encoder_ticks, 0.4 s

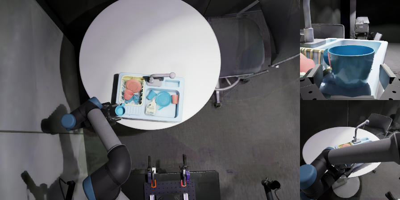R joints -146 -33 61 -28 -158 180, 561 262 117, 21 -98 0, -98 -21 1, 70. Camera 413 88 1475, 15 -1 -99, -5 -100 0
385,1673,2738,1733,249,4093,70

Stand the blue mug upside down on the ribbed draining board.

383,1665,2747,1728,244,4092,70
